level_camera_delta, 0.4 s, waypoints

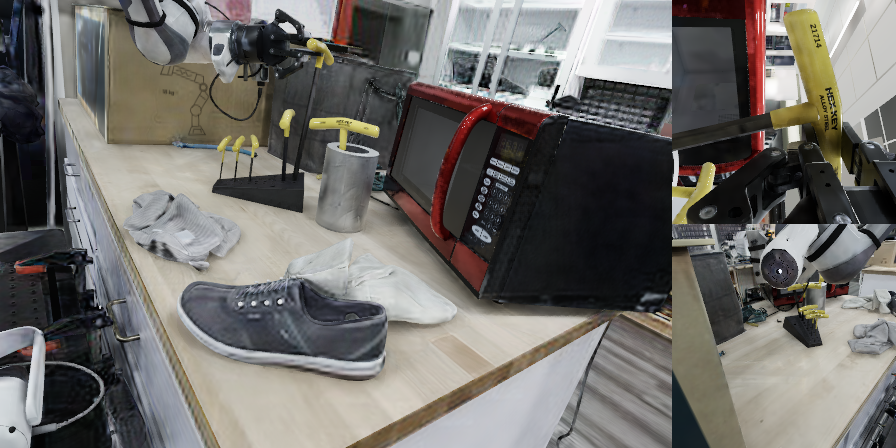R -41 -12 898, 96 -11 -24, -10 -99 4, 22. Camera 306, 6 37 93, 99 -17 0

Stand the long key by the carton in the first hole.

R494506454518500498478
